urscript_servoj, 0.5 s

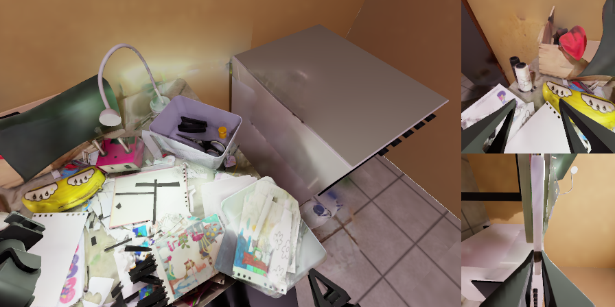R joints 41 32 31 -79 89 -59 13, 189 -181 18, 87 50 -4, 4 2 100, 12. L joints -42 -43 3 119 75 67 24, 289 534 123, 56 77 -32, 80 -59 -3, 70. Torso joints 20. Base. Camera 218 24 565, 50 -1 -86, -1 -100 1
servoj([0.7183, 0.5530, 0.5433, -1.3776, 1.5617, -1.0252, 0.2283]) # right
rq_move(225) # right
servoj([-0.7364, -0.7586, 0.0472, 2.0823, 1.3007, 1.1619, 0.4274]) # left
rq_move(78) # left
set_torso([0.020])
set_base([0.000, 0.000, 0.0000])

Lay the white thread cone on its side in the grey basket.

rq_move(255) # right
servoj([-0.7563, -0.6966, 0.1825, 1.9298, 1.2889, 1.0220, 0.4419]) # left
rq_move(74) # left
